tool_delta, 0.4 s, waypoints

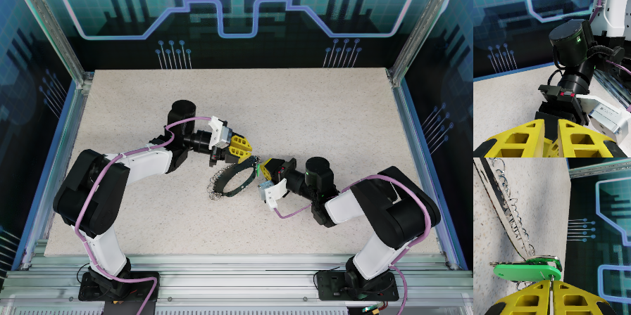R 72 853 470, -75 27 60, -13 -95 27, 3. L 23 743 452, 98 12 -17, -18 14 -97, 12. Camera 953, -1 86 50, 100 1 0

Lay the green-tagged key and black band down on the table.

R508554492479503489497 L466489488508492490501
